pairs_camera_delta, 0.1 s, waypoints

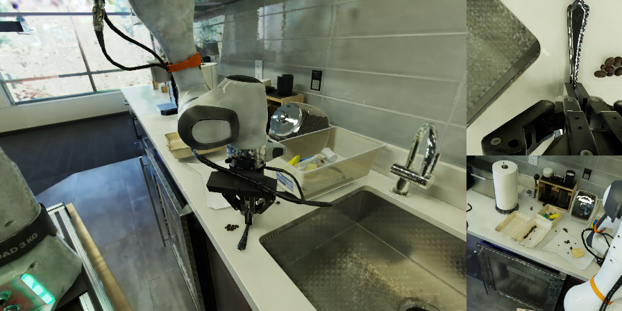R 41 160 581, 6 89 46, -96 -8 28, 7. Camera 593, -6 -89 -46

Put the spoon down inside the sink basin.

position x=-1 y=-14 z=-8 rotation rx=+0.1 ry=+0.1 rz=+0.2 grip=-7
